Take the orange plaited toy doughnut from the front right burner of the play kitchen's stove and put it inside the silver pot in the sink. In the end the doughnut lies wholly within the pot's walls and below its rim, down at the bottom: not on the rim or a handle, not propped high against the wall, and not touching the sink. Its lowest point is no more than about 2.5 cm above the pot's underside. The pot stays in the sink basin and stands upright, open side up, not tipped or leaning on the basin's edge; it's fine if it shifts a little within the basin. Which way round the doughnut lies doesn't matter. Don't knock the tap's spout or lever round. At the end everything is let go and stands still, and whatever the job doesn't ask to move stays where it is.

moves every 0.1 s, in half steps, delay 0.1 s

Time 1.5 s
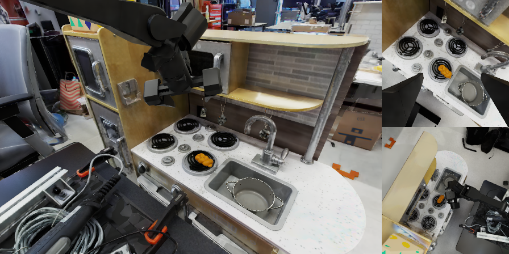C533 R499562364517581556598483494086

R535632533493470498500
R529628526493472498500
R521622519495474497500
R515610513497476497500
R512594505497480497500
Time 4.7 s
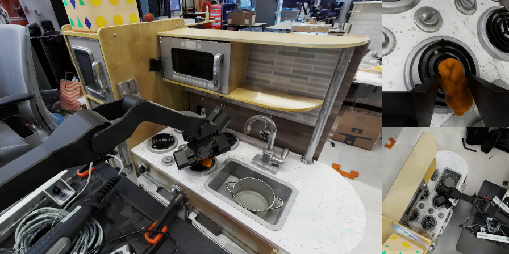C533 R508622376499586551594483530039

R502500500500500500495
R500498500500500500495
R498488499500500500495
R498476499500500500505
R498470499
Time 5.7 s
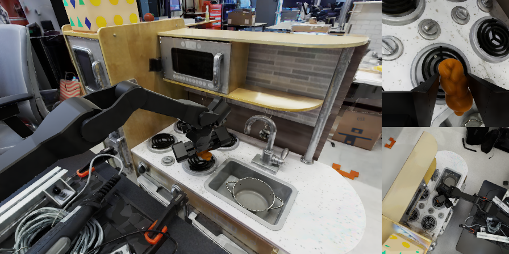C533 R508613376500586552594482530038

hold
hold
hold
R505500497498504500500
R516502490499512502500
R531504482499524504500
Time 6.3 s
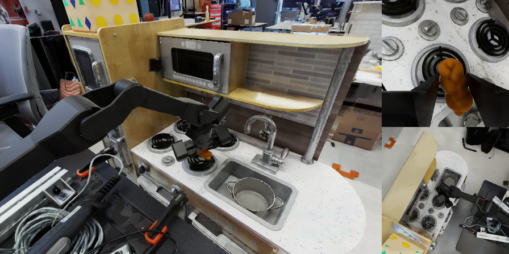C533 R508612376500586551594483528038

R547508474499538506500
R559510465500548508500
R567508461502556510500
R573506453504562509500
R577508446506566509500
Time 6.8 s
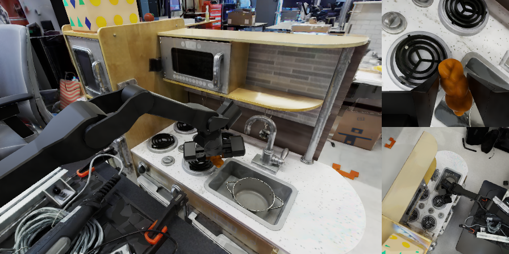C533 R519614367514587547599489491038

R575508445508568508500
R574504441510568508500
R570502442512566507500
R564502443514560505500
R556500451513552503500
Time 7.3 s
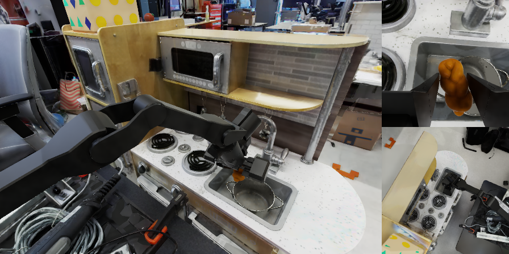C533 R534616354535586538578496437038

R545500456511544502500
R533500467509534502500
R518500481506520501500
R509500494504508499500
hold
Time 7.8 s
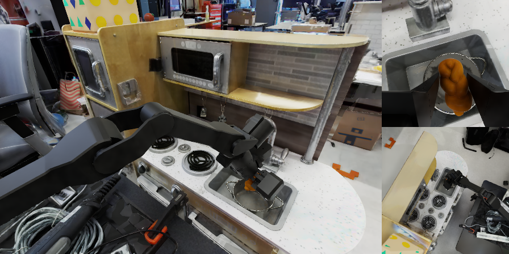C533 R541617347545584531555502417038

hold
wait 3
R503524503501500498500
R513576503504500493500
R515618501507500488500
R508604498508500490500
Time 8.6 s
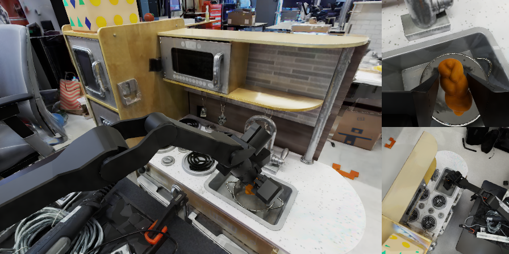C533 R543626347548581533555502417038

R502548500503500495500
R504506501
R505492503
hold
hold
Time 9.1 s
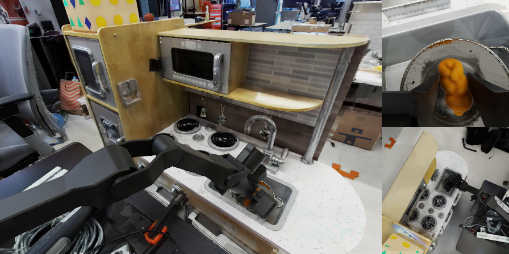C533 R543636347551579535555502417038

hold
hold
R500500500500500500514
R500500498500500500510
R500500500500500500506
R500498502502500500495
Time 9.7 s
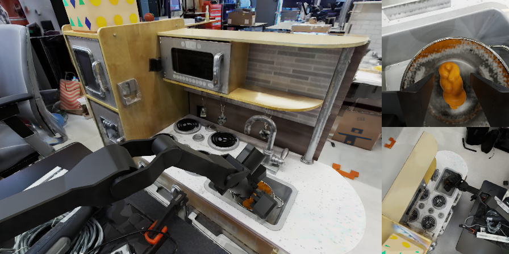C533 R543636347551579535555502417048

R500498502501500498505
hold
hold
hold
hold
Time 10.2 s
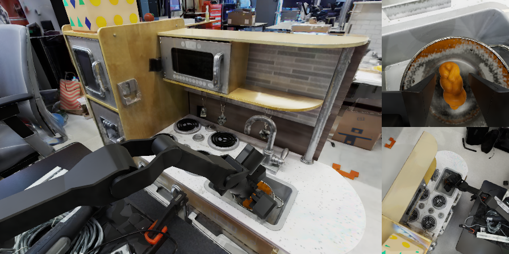C533 R543636347551578535555502417048

R502486500
R500474500
R501470498
R500472500
R500472500
R498474500
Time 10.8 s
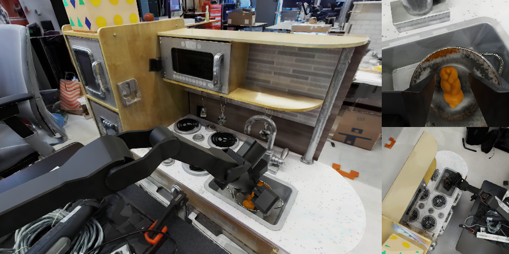C533 R544630347552578536555502417048

R498474499
R495472497
R495472495
R497474495
R497472497
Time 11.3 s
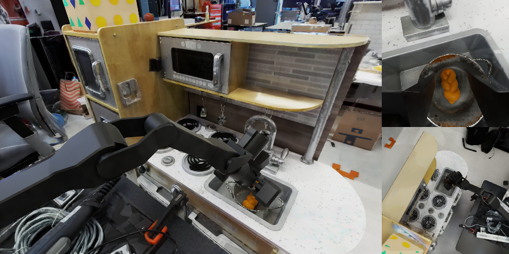C533 R543624347552578536555502417048

R497474497
R498484499
R500496498
hold
hold
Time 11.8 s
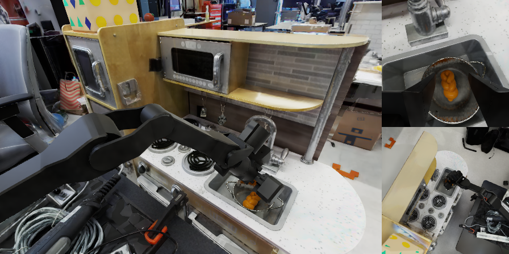C533 R543618347552578536555502417048

hold
hold
hold
hold
hold
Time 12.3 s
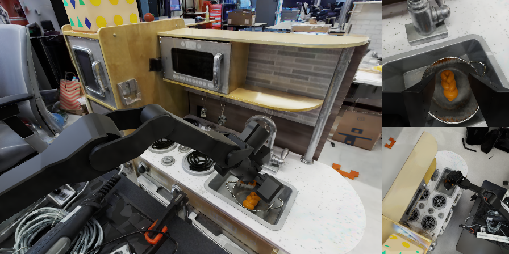C533 R543619347552578535555502417048

hold
hold
hold
hold
hold
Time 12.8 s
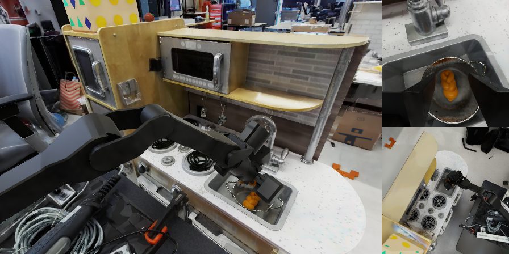C533 R543619347552578535555501417048

done
